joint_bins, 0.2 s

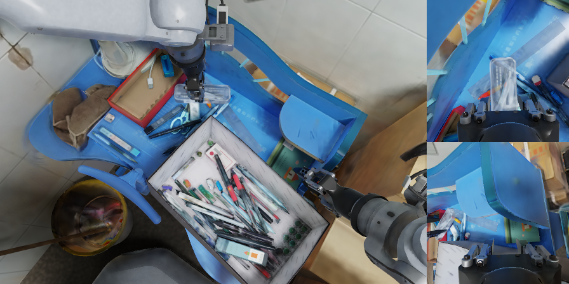R joints -159 -35 106 96 153 -29 22, 513 -107 130, 24 55 -80, -12 -80 -59, 40. L joints -41 -61 108 -73 -80 42 25, 580 195 79, 9 -7 -99, -85 -53 -4, 48. Camera 289 -29 780, 27 17 -95, 56 -83 1

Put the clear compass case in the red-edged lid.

128 128 128 128 128 128 128 113 117 130 149 121 84 127 104 94
